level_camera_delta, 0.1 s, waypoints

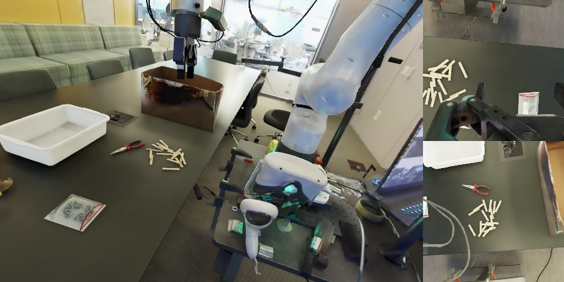R -49 167 620, 9 97 -21, -22 -19 -96, 84. Camera 599, 8 51 86, 99 -16 0

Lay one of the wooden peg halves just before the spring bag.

R451554571510510504500
